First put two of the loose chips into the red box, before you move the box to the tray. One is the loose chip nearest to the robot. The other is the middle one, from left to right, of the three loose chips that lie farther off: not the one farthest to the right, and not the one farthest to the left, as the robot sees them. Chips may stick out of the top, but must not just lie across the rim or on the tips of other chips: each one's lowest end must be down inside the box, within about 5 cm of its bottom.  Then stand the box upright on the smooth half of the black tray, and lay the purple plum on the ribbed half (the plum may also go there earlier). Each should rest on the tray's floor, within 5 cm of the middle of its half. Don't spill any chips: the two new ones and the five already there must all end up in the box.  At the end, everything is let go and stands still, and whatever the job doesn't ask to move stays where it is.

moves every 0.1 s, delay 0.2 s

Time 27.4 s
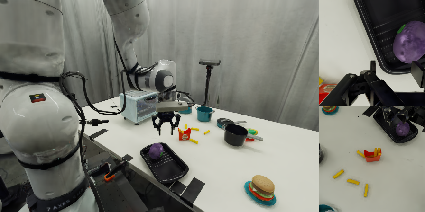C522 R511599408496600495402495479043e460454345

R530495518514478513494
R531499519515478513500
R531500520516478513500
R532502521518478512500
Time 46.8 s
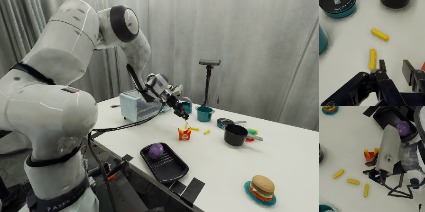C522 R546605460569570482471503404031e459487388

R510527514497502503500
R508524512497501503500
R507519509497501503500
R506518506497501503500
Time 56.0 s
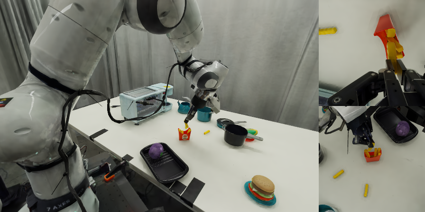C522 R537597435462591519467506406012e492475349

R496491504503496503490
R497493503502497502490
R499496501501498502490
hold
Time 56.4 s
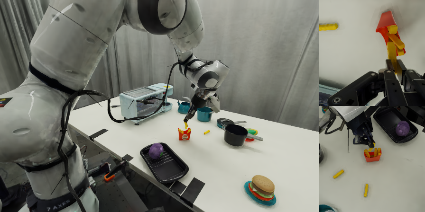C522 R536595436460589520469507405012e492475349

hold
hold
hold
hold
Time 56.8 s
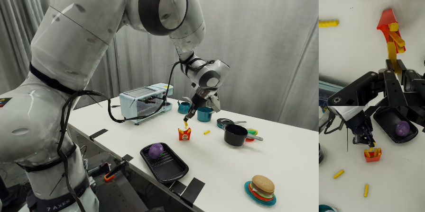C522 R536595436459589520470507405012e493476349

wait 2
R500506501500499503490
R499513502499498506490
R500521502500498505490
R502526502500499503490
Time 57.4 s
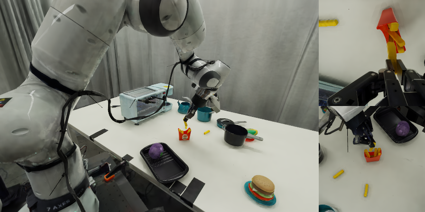C522 R536596436456588519470506405012e494477349

R503524501
R503521501
R505517501
R506515500
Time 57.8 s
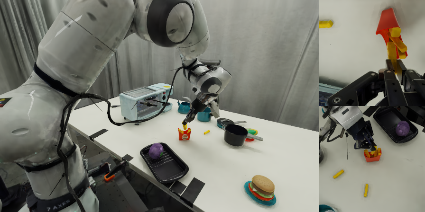C522 R535602437452586519471505405012e497482350

R506514500
R506514500499500497490
R507515499499500496490
R507514499499499496490
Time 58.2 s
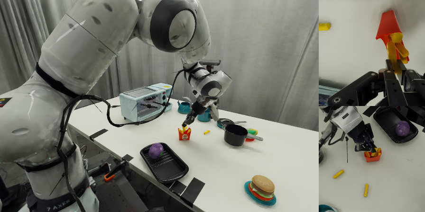C522 R534605437451585520471505405012e498484350

R507513499499499496490
R507512499499499496490
R507510499499499496490
R507509499499499496490
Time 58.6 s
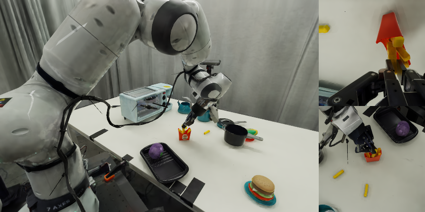C522 R534607437451585520470505405012e499485351

R507508498499499496526
R507507498499499495526
R507507498498500495526
R506507498498500496517
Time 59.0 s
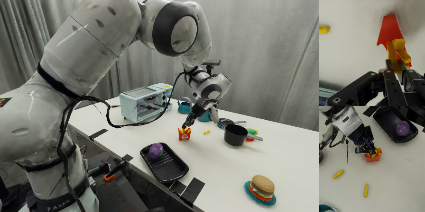C522 R535607437451585520471506405022e499485351

R504506498498499496508
R502505498498500497500
R500503499
hold
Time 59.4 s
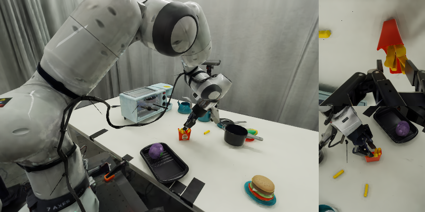C522 R536609437453586519471506404039e499486351

hold
R499499498
R499498498
R499498499
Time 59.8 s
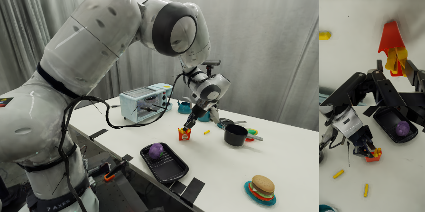C522 R536609437454587519472506404039e499486352

R499498499
R499498499
R499498499
R499498499
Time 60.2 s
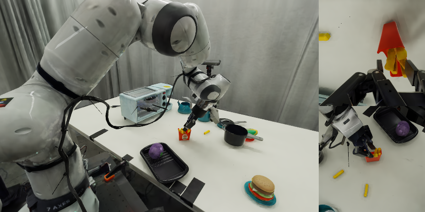C522 R536610437454587519471505404039e499486352

R500498499
R500498499
hold
hold
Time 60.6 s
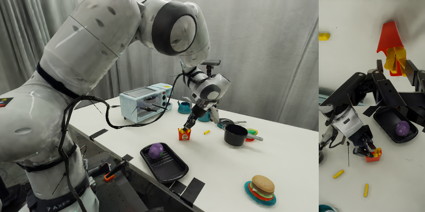C522 R536609437454587519471505404039e499485352

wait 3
R500497499
R501493497
R501487496
R501481495
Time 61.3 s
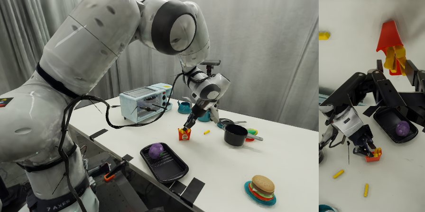C522 R536609437454587519471505404039e498484351

R500482495498503500500
R498485496495506500500
R496489497492512499500
R496492497489516498500
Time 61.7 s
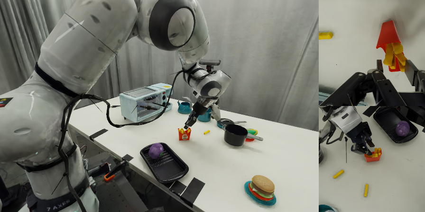C522 R538604436457588519467504406039e496482351

R497494498488519496500
R498495499487520495500
R498495500487520494540
R499495499487521493540
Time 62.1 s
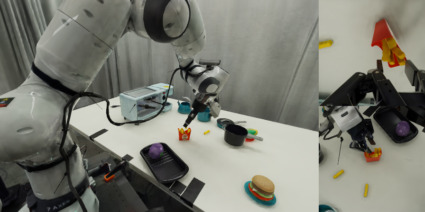C522 R537603435462591517451495413039e493478352

R499495500488521493540
R498495500489522493537
R497498500489522493529
R497501500490522492520
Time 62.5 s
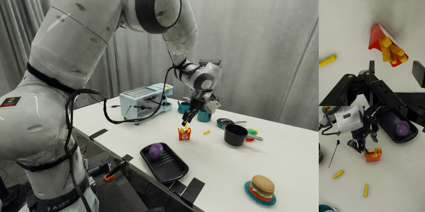C522 R537601436471595512433489426068e488475354

R497503500490522492511
R497505500491522492500
R498505500491523492500
R498505500492523492500
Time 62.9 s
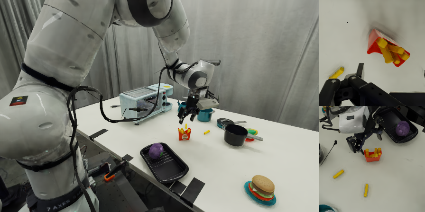C522 R537602436482598508416489448088e483472357

R499505500493523492500
R499506499493523492500
R499506499494522492500
R499505499495521492500
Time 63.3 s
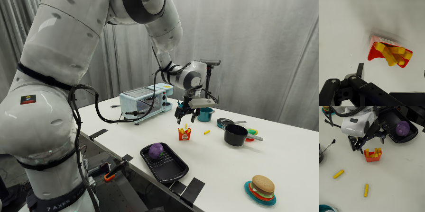C522 R537603436490599505406492467088e479471360

R499505500496518493500
R499504499496514494500
R499507499497509496500
R499509499498505498500
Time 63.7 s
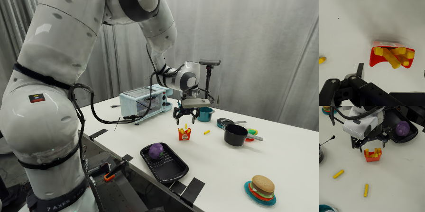C522 R537604436498600501401498487088e476470362

R499511500
R500513500
R500514501
R500516502
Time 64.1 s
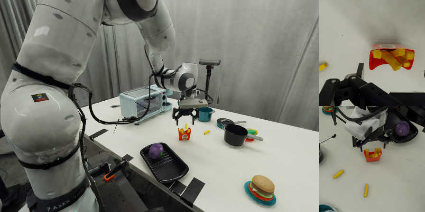C522 R536606435499600500400499491088e476470363

R501516503
R501514504
R501511504
R501509504
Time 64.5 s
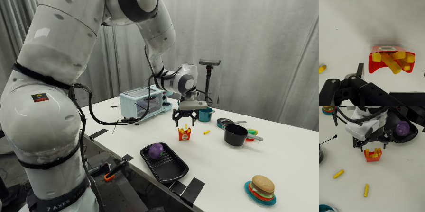C522 R536607435499600500400499491088e476471363

R502508504
R502507504
R502506504
R503503504
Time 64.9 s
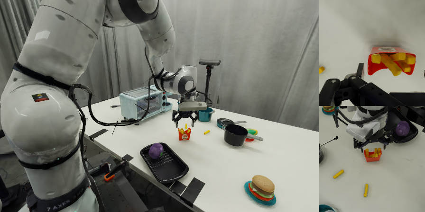C522 R536609435500600500400500491088e476471364

R503501503
R502500502
hold
hold
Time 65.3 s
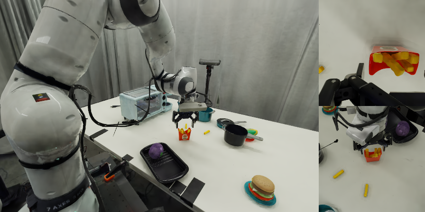C522 R537610436500600500400500491088e477473365

R499499498
R498499498
R498499498
R498499498
R498499498
R498499498
R498499498
R498504498
R498509498
R497512497
R498512498
R499512499
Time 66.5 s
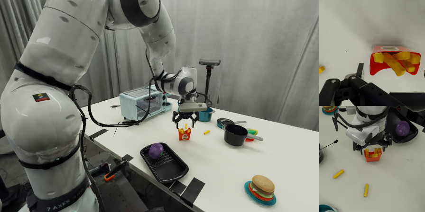C522 R536612435499600499400499491088e477473365

R501512501
R502511502
R502510503
R503510503
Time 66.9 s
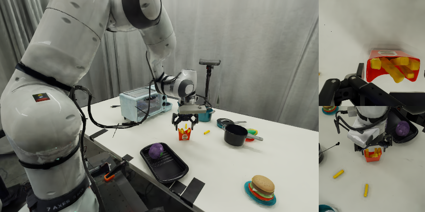C522 R535614435498600498400498491088e478474366

R503508504
R503506504
R504505504
R504503504
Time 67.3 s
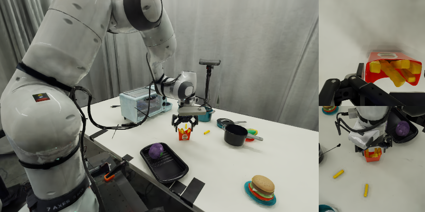C522 R535616434498600498400498491088e478475367

R504503504
R503503503
R502502502501501499460
R501501501501501499460
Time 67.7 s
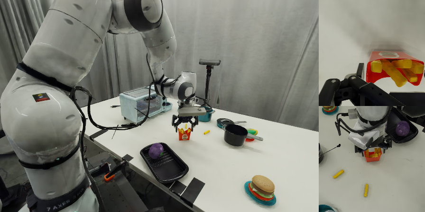C522 R536616435500600499400499491086e479476367

R501500501500500499460
R500500500500500500460
R499500499500500500460
R499500499500500500460
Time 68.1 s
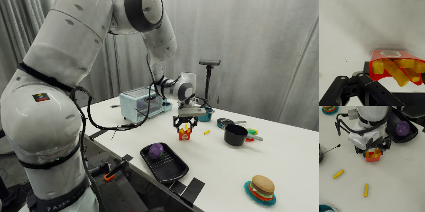C522 R536617436500600500400500491073e479476367

R499500499500500500460
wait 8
R499495499
R499491499
R497482495
R495473490
R489467479
R483465468
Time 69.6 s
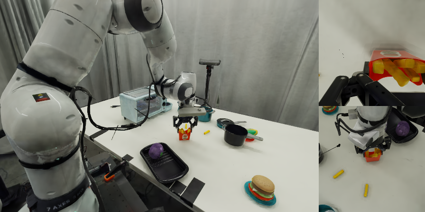C522 R536615435501600500400501491073e478474366

R482470468
R479473463500497501490
R478476460500493501490
R478478458501491501490
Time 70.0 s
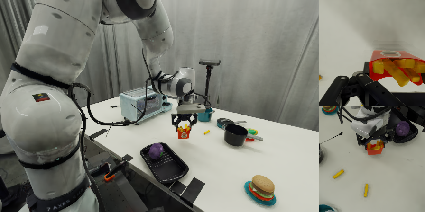C522 R532608427501600499400501492073e473467360

R478479456501487501490
R477479454501484501490
R477480457502483500490
R475481457502483500490
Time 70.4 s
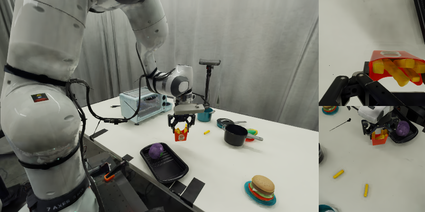C522 R526605414500600498402500482073e468461353

R474483456502483500490
R475484457502484500490
R476485457502485500490
R476486456502487500490
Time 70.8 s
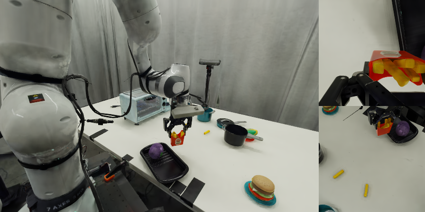C522 R520604403500600498405500470073e463456346

R477487459502489500490
R477490459502492500490
R478492459502495500490
R480494461502496500490
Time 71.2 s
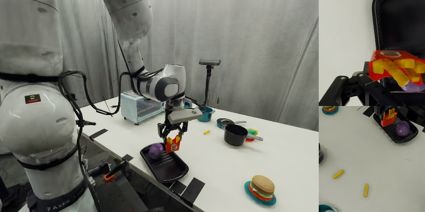C522 R514603391500600498408499461073e457452339

R486493471502497500490
R490497477502498499490
R494500482502498499490
R495502484502498499490
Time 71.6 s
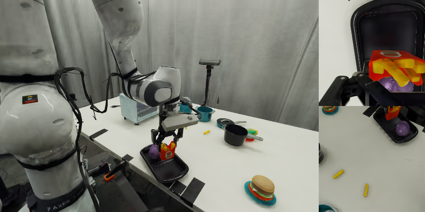C522 R508604381499600498408499460073e453450335

R497503485502497500490
R499501487502497500490
R502499492
R504500495
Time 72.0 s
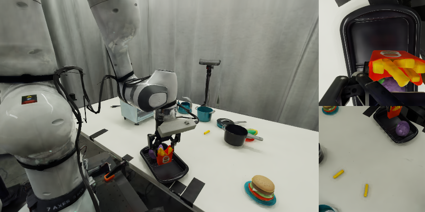C522 R505607376500600499409499459073e452450334

R505501498
R505504499
R505506499
R506506499
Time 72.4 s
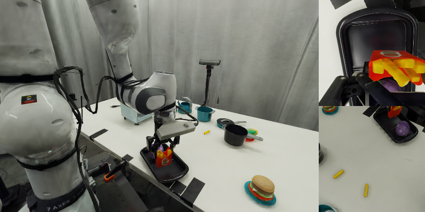C522 R504607375500600499409500459073e453450334

R506504500
R507502500
R507500500
R507499501
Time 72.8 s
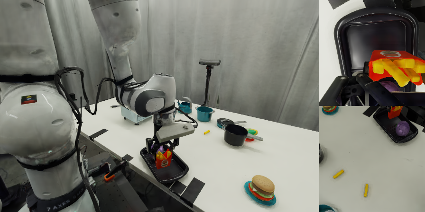C522 R504609375500600499409500459073e454450335

R507499501
R507499501
R505499502
R503499503
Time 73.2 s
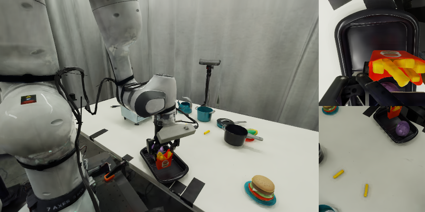C522 R505609374500600500409500458073e455451335

R500500503
R499500502
hold
hold
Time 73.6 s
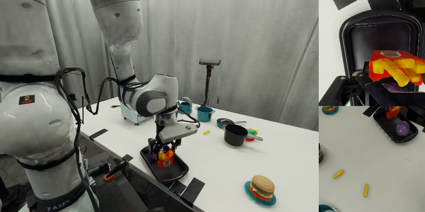C522 R506609375500600501410500457073e455451336

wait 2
R499505499
R500510499
R500514499
R501516500
R502514501
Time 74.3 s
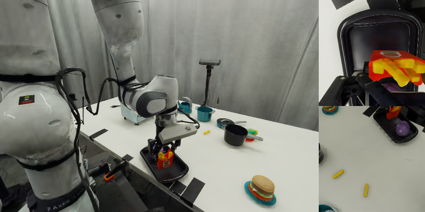C522 R505610375499600500410499457073e456451337

R503512502
R503508502
R503505502
R503503502
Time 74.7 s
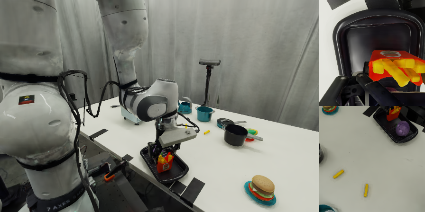C522 R505614375499600499409498458073e460453339

R502502501
R502501501
R502501501
R501501500501500498515
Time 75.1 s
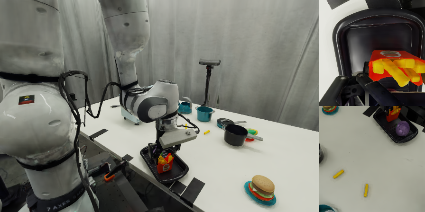C522 R506615375499600500409499458073e461453340

R500500500500500499515
R499500499500500499515
R499500499500500500509
R499500498
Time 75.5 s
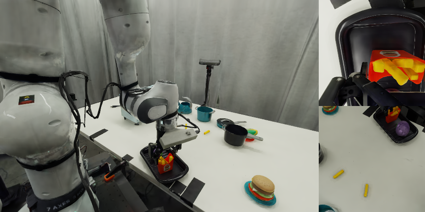C522 R506615375500600500409500458088e461453340

R498500498
hold
hold
hold
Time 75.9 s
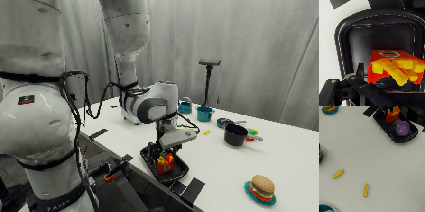C522 R506615375500600500409500458088e461453340

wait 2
R499497499
R498495498
R497492497
R496489497
R497483497
R497478497
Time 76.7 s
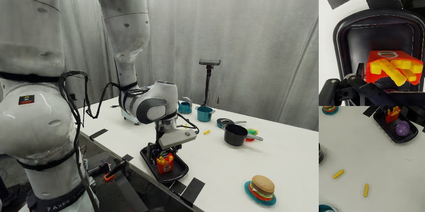C522 R505614375500600500409500458088e460453339

R496464497
R496452497
R495439496
R494431495
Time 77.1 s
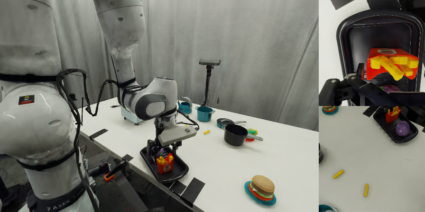C522 R506608375500600500410500457088e453451334

R491429492
R488431490
R487443489
R487456489
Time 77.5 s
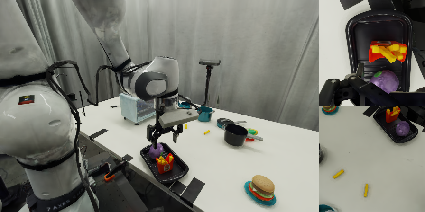C522 R505590375500600500410500457088e437448323

R489473491
R491486492
R494494494
R495497495
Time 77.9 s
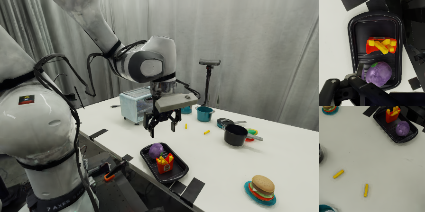C522 R503580373501600501410502457088e425449314

R496497496
R497497497
R498496498
R499496499
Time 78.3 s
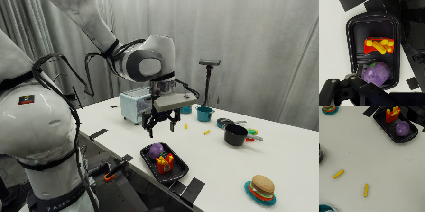C522 R502580372500600501410500457088e424449313

R500497500
R501498501
hold
hold
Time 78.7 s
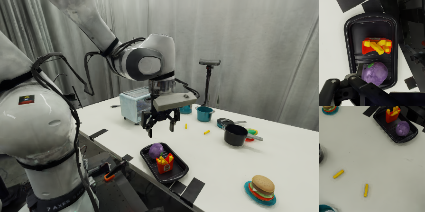C522 R502579372500600501409500458088e423449312

hold
hold
hold
hold
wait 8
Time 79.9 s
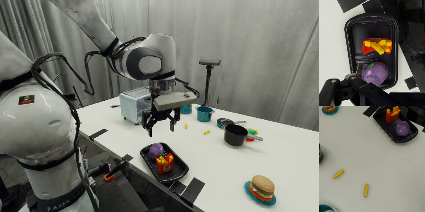C522 R502579372500600500410500457088e423449312

hold
hold
hold
